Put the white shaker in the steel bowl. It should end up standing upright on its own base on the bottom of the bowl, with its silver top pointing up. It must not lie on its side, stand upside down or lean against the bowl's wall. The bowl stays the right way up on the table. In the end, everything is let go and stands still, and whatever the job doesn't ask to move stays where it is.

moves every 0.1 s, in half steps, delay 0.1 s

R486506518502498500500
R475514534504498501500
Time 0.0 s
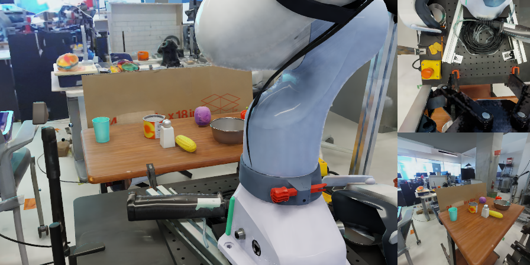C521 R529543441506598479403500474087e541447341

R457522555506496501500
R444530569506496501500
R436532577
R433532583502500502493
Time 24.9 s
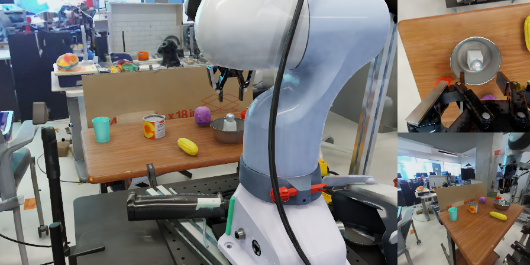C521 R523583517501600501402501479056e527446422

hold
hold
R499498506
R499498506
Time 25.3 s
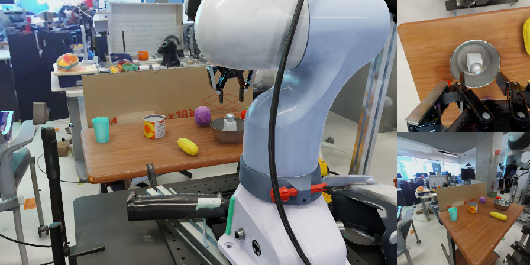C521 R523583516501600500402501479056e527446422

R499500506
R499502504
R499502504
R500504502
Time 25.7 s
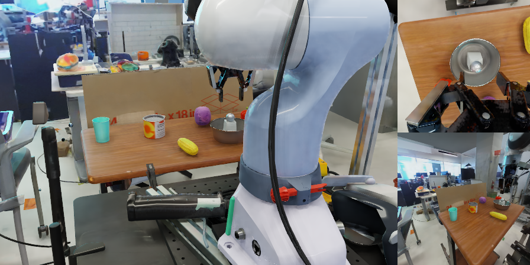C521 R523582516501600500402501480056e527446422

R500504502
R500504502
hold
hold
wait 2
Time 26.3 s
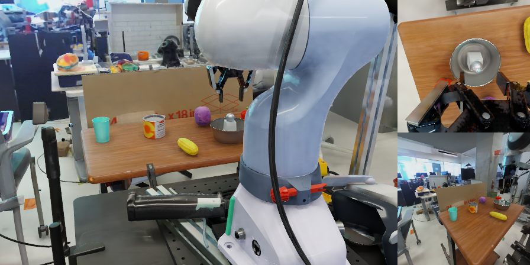C521 R523583517501600500402501480056e526446423

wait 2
R477500483500496500500
R452500466500490500500
R430502450500486500500
R417504435500484502500
R423500432502486502500
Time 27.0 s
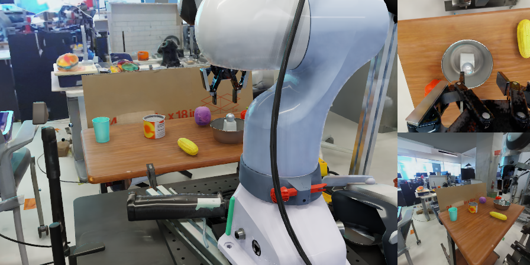C521 R517584514501600499403501475056e525446422

R427502433504486501500
R429504433506486501500
R435506438508488502500
R435520438508486502500
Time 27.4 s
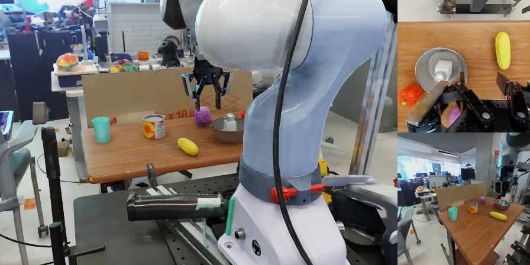C521 R505586506502600497405500468056e522445420

R438532441508486502500
R445538447506486503500
R457556457506486503500
R471568472506488503500
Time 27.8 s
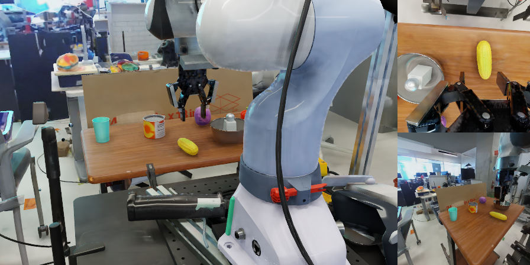C521 R495592497502600498408501460056e519445420

R481574482506488503500
R486566487506490503500
R491556494506490503500
R493546497506490503500
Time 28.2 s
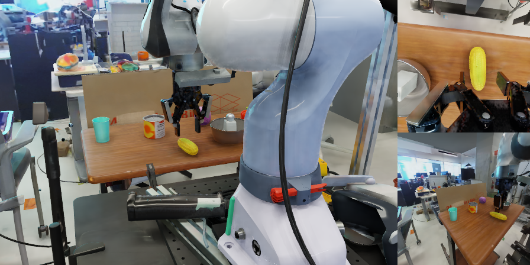C521 R493602495502600498410501457056e517448425

R494536499506490503500
R496530501506492503500
R495524503504492503500
R495516505504492503500
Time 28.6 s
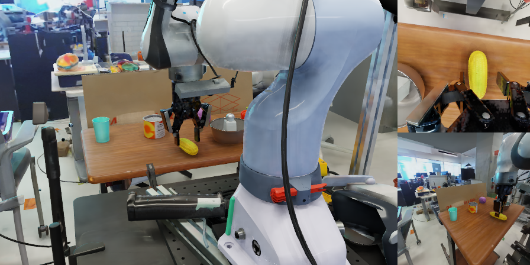C521 R493606494502600498410501456056e516451428

R495516507506490503500
R495516507506490503500
R495520505506490503500
R497518506506490503500
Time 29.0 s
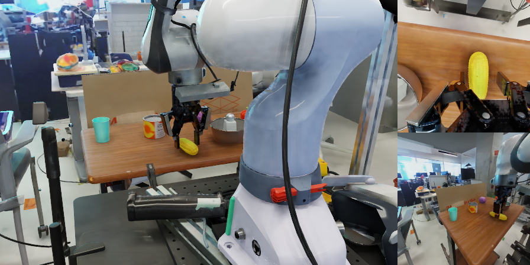C521 R492609494502600498411501454056e515452430

R497514507506490503500
R497508507506492503500
R497504507506492503500
R497502507506494503500
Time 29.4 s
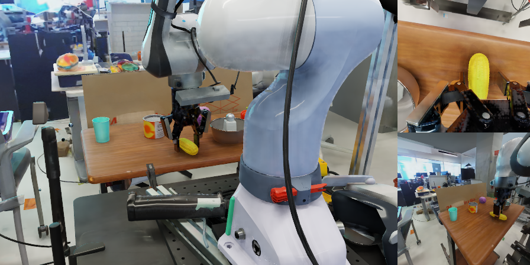C521 R492610494502600498412501453056e515453431

R497500506506494503500
R499500504504494503500
hold
hold
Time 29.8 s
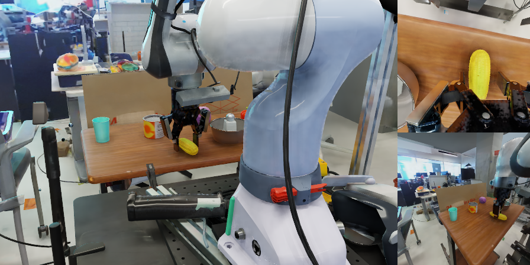C521 R492610495501600500413501451056e515453431

R501500496
R503500494
R503500496
R501498496
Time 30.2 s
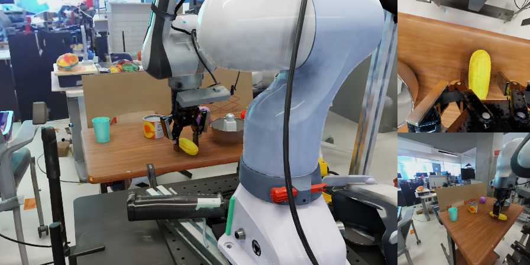C521 R492611495501600501413501450056e515453431

hold
hold
hold
hold
hold
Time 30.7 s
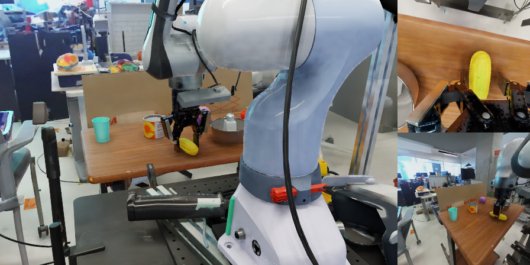C521 R492611495501600500413501450056e515453431

R500498500500502500460
R500498500500500500460
R500498500500500500460
R500498500500500500460
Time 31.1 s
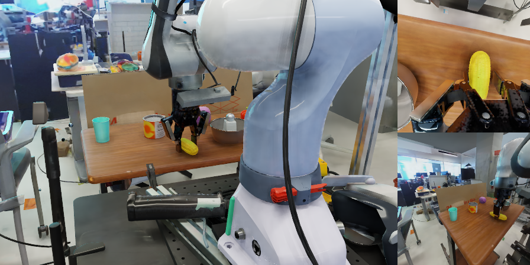C521 R492611495501600500413501451040e515453431

R500498500500500500465
R500498500500500500473
R500498498500500500476
R500498498500500500476
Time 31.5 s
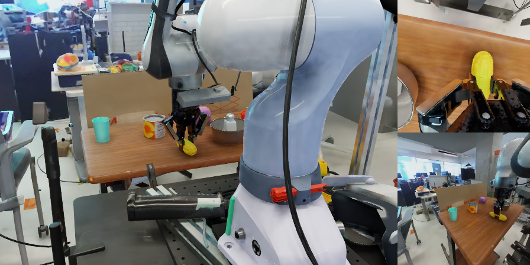C521 R492610494501600500413501451024e515453431

R500498498500500500476
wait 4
R499500506
R497500514
R495500517
R494500519
R493500523
R493502525
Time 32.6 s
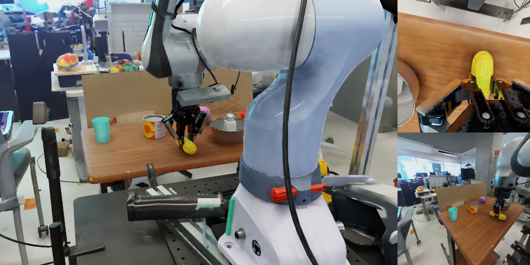C521 R492610495500600501413501451024e515453431

R494504521
R497506516
R498510512
R498510508
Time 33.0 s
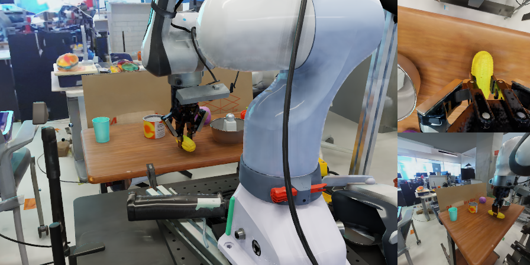C521 R491609497500600502413501451024e515453431

R498510508
R498510508
R498510508
R499512506
R499510504
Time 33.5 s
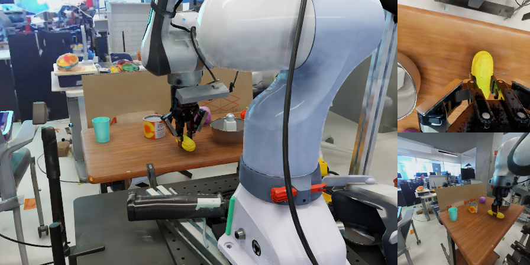C521 R491609498500600501413501451024e515453431

R500506502
hold
hold
hold
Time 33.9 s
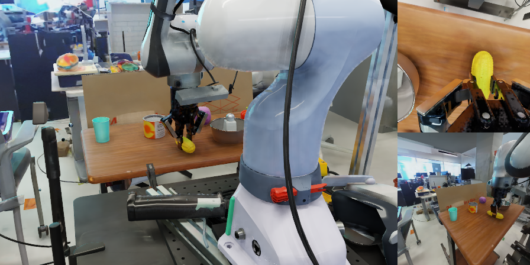C521 R491611499501600500413501451024e514455433

R500498498
R501498496
R500498498
R500498498
R500498498
R500498498
R500498498
R500498498
R500498498
R500498498
R502498498
R502498498
R502498498
R502498498500500500532
R502498498500500500532
R502498498500500500532
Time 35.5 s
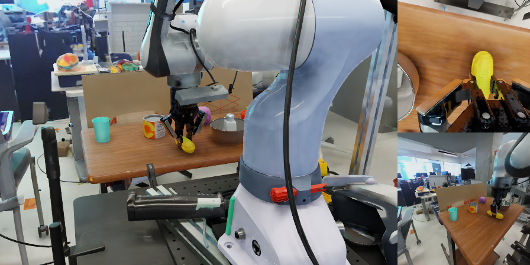C521 R491611499501600500413501451028e514455433

R500498498500500500524
R500496498500500500515
R500496498500500500507
hold
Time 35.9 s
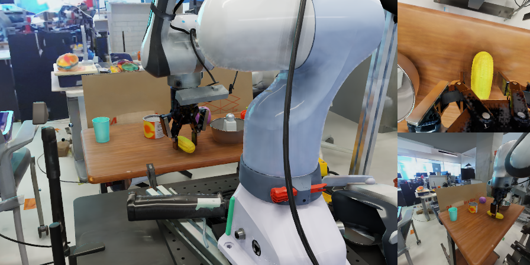C521 R491610498501600500413501451056e515454433

hold
hold
hold
hold
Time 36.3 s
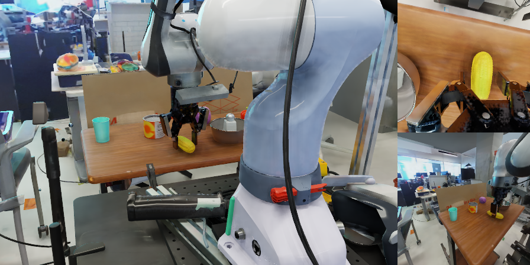C521 R491610498501600500413501451056e515454432

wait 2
R500476500
R500450500
R500408500
R500376500
R500370498
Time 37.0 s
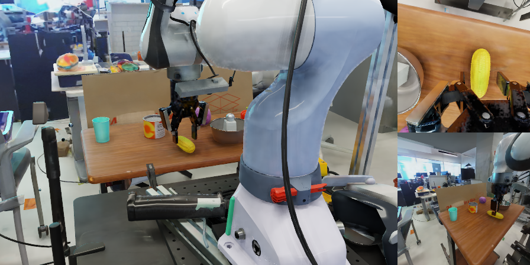C521 R491604499501600500413501451056e516451428

R501378494
R502420490
R502460490
R502490492
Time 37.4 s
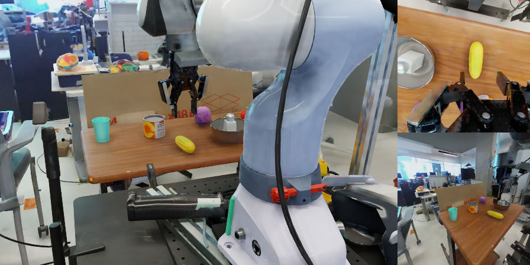C521 R491587499501600500413501451056e519444417

R501506496
R498508500
R498506502
R497504504
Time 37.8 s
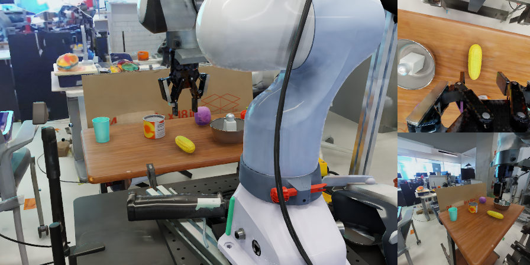C521 R491586498501600500413501451056e520443415

R497504504
R499504506
R499504506
R499504506
R497504506
R497504506
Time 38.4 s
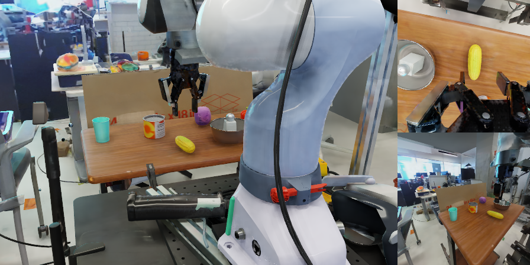C521 R491586498501600500413501451056e520443415

R497502506
R497500507
R497500506
R499500506
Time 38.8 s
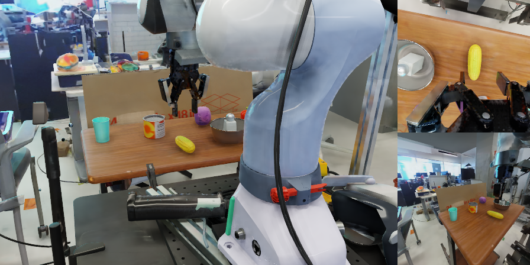C521 R491586498501600500413501451056e520443416

hold
hold
hold
hold
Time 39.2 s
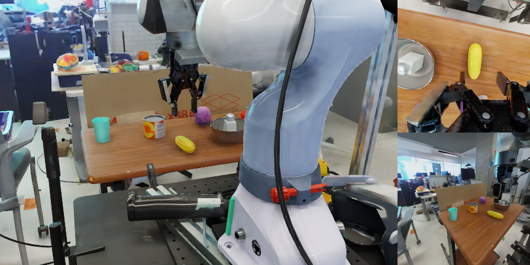C521 R491586498501600500413501451056e520443416

hold
hold
hold
hold
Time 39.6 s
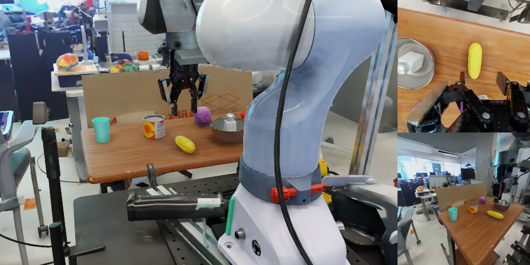C521 R491586499501600500413501451056e520443416

hold
hold
hold
hold
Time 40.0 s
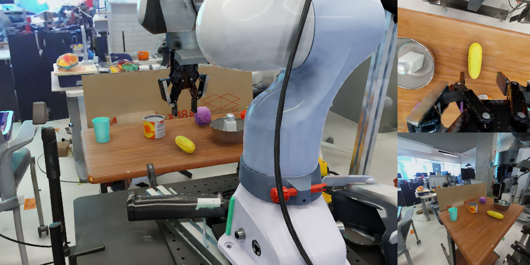C521 R491586499501600500413501451056e520443416

hold
hold
hold
hold
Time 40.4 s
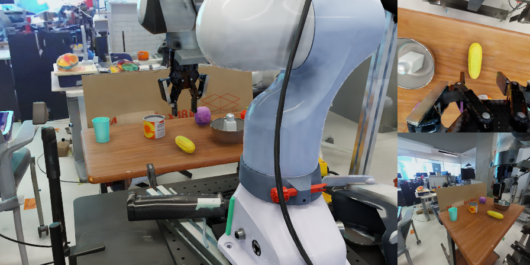C521 R491586499501600500413501451056e520443416

done
